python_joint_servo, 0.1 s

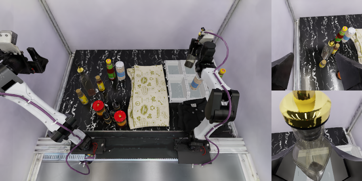R joints -5 96 73 16 0 0, 532 -347 278, 99 -8 -13, -8 -100 -1, 62. L joints 55 82 127 -78 57 28, 249 439 475, 95 -9 -30, -9 -100 1, 86. Camera -189 13 951, 51 1 -86, 0 -100 -1
right.servo_j([-0.079, 1.676, 1.267, 0.271, -0.002, 0.005])
right.gripper.move(0.062)
left.servo_j([0.959, 1.430, 2.220, -1.358, 0.990, 0.484])
left.gripper.move(0.086)

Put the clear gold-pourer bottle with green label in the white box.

right.servo_j([-0.162, 1.752, 1.384, 0.264, -0.024, -0.003])
right.gripper.move(0.022)
